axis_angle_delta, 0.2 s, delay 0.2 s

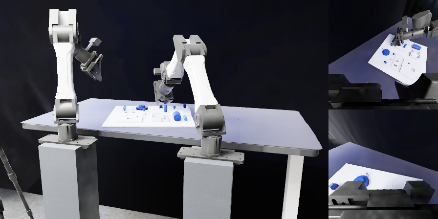R 532 58 38, 75 44 -48, 50 -86 -1, 36. L 388 333 171, 52 -55 -65, -71 -70 2, 73. Camera -881 -338 343, 94 25 -22, 26 -97 0

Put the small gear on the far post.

right position: 0.2 -0.1 -0.8; rotation: -0.50 0.40 -0.77 0.2; gripper: 3.8
left position: 0.0 0.0 0.0; gripper: 7.4
